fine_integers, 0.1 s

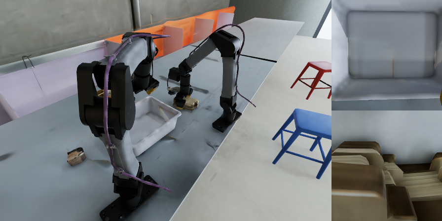R 272 -262 12, 0 0 -100, 37 -93 0, 93. L 213 97 239, 34 -5 -94, 7 -99 8, 93. Camera -279 418 601, 58 -56 -60, -69 -72 0
27245,-26223,1226,30839,5902,-61,9300,21259,9707,23853,30250,1293,5302,9300

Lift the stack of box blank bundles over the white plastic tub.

27246,-26206,1222,30849,5904,-55,8816,21251,9717,23828,30243,1294,5306,8834
